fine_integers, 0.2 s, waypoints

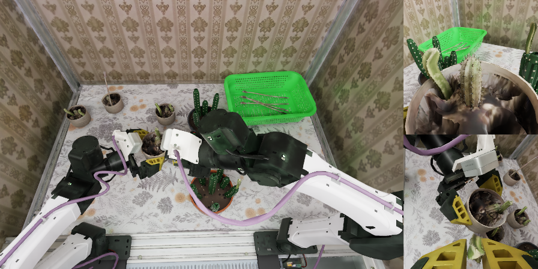R 161 31 361, 35 73 -58, 93 -19 33, 10. L 237 107 253, 47 -86 -17, -88 -48 -1, 83. Camera -91 -12 840, 54 -3 -84, -3 -100 2
16050,3083,36066,-18291,-17654,-12252,1044,23712,10712,25270,17240,-10289,14499,8302

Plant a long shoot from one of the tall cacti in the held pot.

17732,6354,37573,-16855,-18397,-11712,672,23687,10713,25266,17244,-10288,14494,7210
